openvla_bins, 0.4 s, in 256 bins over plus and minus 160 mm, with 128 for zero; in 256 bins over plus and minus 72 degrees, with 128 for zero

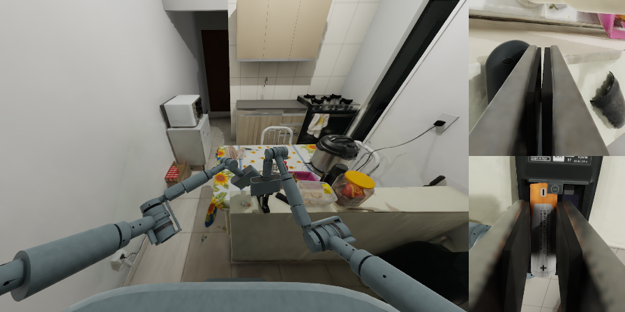R 162 263 722, 3 89 46, 98 -12 15, 13. L 150 197 829, 65 54 54, 75 -58 -32, 1. Base. Camera 694, -1 -79 -61

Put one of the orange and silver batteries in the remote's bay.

128 132 129 142 127 130 0 128 128 128 128 128 128 6 128 128 128
